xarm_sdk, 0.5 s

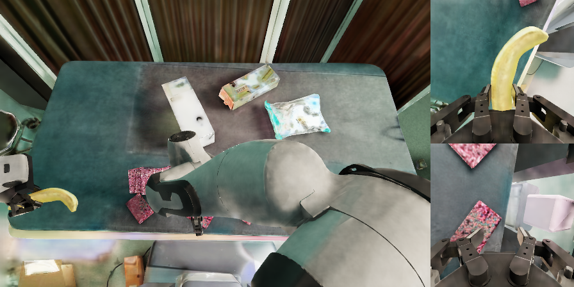R 288 31 28, -53 -8 -84, -83 -13 54, 60. L 340 481 162, -1 0 -100, -94 -35 1, 35. Camera 190 -27 856, 41 1 -91, 0 -100 0
right.set_servo_cartesian([287.7, 30.9, 27.9, 147.5, 0.0, -81.0])
right.set_gripper_position(600)
left.set_servo_cartesian([340.5, 481.0, 161.9, 179.7, 0.4, -69.7])
left.set_gripper_position(349)

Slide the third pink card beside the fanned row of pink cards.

right.set_servo_cartesian([284.2, 68.7, 22.3, 148.6, 0.1, -83.3])
right.set_gripper_position(603)
left.set_servo_cartesian([340.5, 481.0, 161.7, 179.7, 0.4, -69.7])
left.set_gripper_position(348)
